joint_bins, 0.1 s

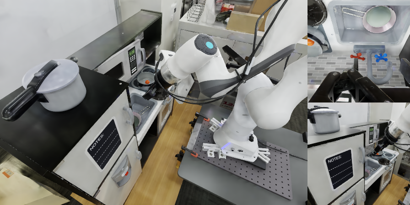R joints 22 -36 -9 -166 -42 158 47, 424 106 203, 56 -3 -83, 1 100 -3, 68. Camera 181 531 691, 30 -59 -75, -89 -46 0

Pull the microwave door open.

128 124 117 135 131 118 114 197
